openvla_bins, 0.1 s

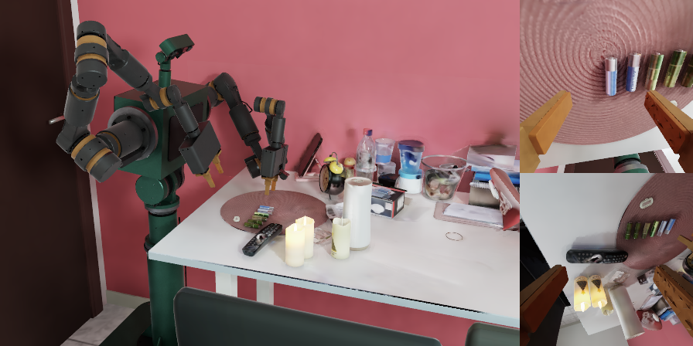R -129 10 1731, 37 80 47, 29 -58 76, 61. L 35 55 2001, -12 96 25, -35 20 -92, 53. Camera 814, 0 -94 -34

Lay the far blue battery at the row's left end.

128 128 128 128 128 128 213 131 116 128 116 130 123 211
